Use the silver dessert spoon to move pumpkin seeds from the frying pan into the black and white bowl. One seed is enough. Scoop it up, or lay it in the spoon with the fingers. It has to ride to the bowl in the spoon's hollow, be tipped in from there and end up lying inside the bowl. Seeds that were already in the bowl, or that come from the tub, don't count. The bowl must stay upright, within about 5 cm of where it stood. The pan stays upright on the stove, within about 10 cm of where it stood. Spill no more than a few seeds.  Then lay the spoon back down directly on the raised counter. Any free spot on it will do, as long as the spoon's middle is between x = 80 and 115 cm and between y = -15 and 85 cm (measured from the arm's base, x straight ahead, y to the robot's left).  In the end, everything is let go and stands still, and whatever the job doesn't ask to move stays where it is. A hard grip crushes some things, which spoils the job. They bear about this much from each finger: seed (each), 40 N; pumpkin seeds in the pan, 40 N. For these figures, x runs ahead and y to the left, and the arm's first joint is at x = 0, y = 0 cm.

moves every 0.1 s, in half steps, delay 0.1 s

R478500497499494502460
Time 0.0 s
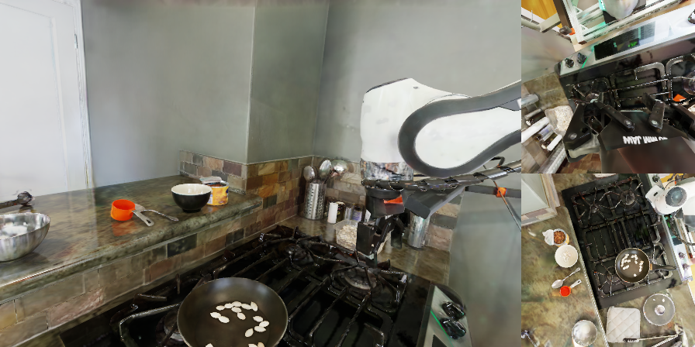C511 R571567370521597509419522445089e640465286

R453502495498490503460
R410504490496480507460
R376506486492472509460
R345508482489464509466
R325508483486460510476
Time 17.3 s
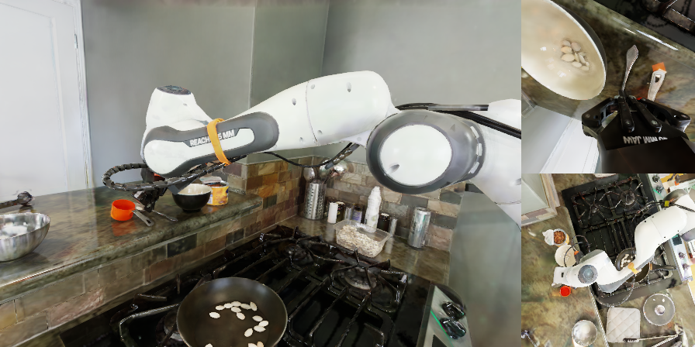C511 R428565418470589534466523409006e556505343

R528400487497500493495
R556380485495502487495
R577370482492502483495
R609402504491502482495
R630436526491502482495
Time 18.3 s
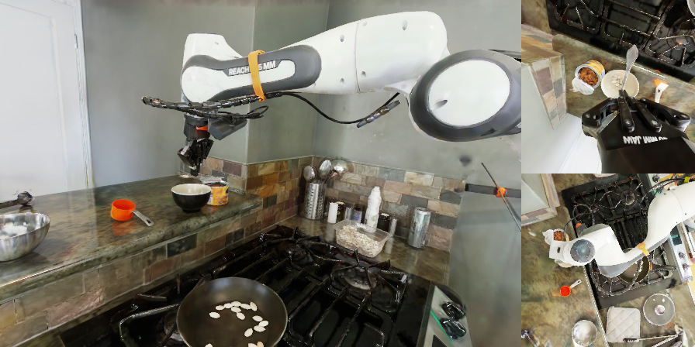C511 R461541427490595531462525411006e569488343

R528506487493496500495
R510504482494496501495
R503504485495494504495
R498502489495494504495
R495502489495494504495
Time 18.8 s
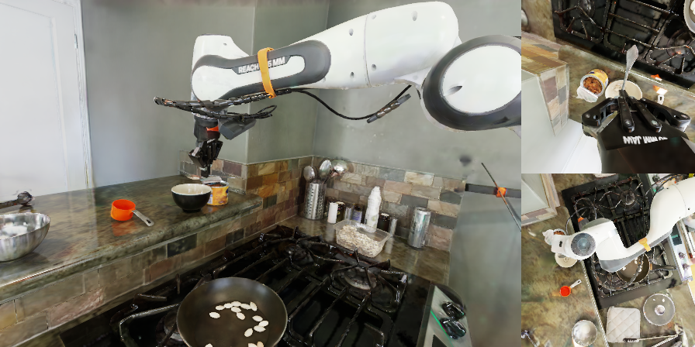C511 R465541426492595529463524410006e572484342

R495500494497496505495
R494500498
R494500501
R495500504
R496500502
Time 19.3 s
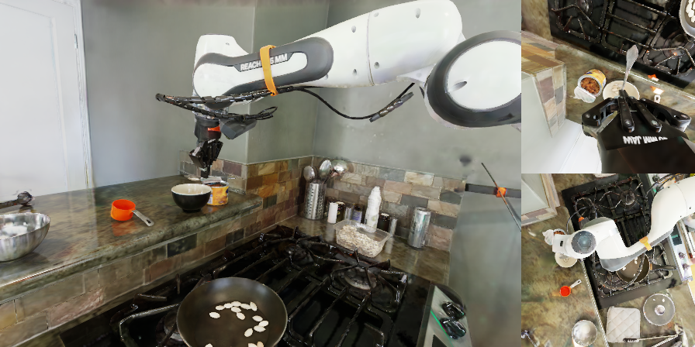C511 R465541425490596527464522409006e573484342

R496500499
hold
hold
hold
hold
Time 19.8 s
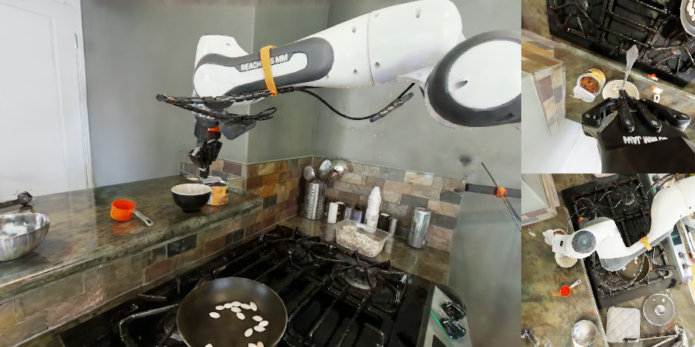C511 R464541425489596527464522409006e572484342

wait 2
R501502503507498490495
R499504504512494482495
R501510506521490466495
R500514507529486454495
R494516513535482444495
R490516518542480439495
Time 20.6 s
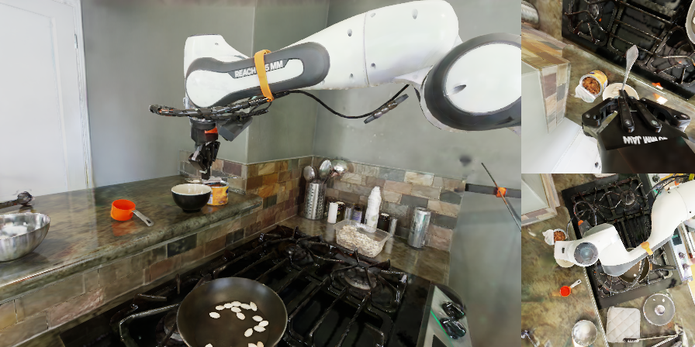C511 R466543424503593536476536410006e569486340

R488514521549476439495
R487510523552472441495
R488506518554470445495
R493498514555468448495
R498494511554468452495
